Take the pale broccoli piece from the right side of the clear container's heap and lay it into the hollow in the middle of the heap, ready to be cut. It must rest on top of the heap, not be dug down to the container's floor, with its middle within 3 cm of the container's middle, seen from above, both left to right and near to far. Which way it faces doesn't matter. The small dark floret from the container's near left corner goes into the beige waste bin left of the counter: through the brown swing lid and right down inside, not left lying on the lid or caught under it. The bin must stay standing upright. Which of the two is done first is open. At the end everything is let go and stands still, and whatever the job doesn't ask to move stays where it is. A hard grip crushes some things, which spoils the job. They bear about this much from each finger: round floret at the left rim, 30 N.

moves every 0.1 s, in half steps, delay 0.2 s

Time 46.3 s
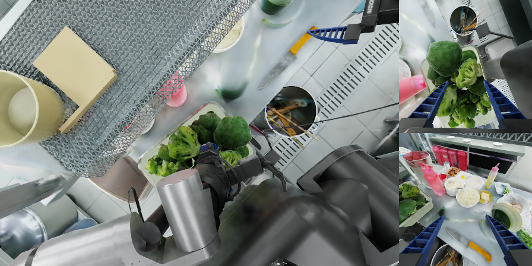C591 R565617316422559519523500597103e626588240 L513642223530595510539497408086e434568189

L512530499
L511530496
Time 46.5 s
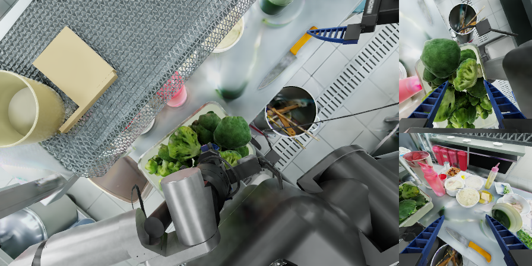C591 R565617316422559519523500597103e626588240 L514646222530595510539497408086e434570190

L505516498
L507514499
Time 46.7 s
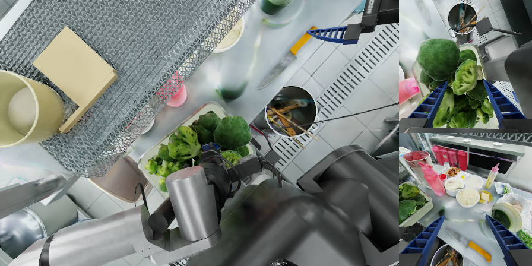C591 R565617316422559519523500597103e626588240 L515648222530595509539497408086e435572191

L506514501
L506514501
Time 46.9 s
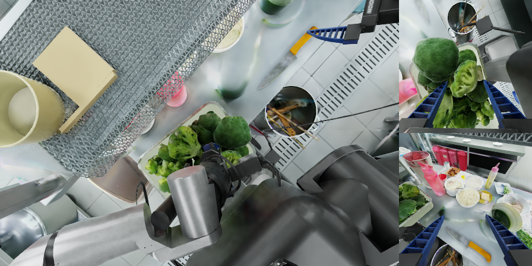C591 R565617316422559519523500597103e626588240 L515650222530595509539497408086e435573191

L506512501
L506512501
